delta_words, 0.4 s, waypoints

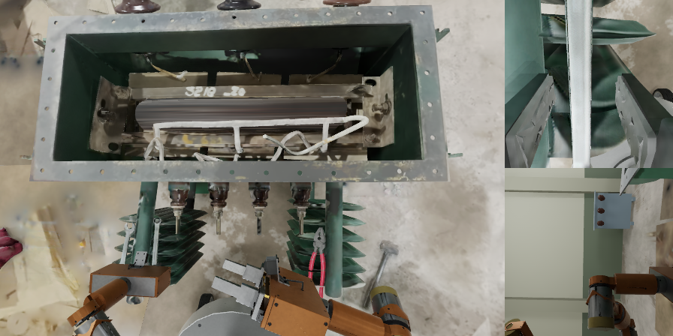R -64 453 -140, -94 0 34, 1 100 1, 84. L -315 759 -217, 1 100 0, 100 -1 -4, 28. Camera 1404, -5 100 7, 100 5 0

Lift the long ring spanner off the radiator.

R right 0 tipaway 0 close 1 L left 1 down 12 tipaway 0 close 1
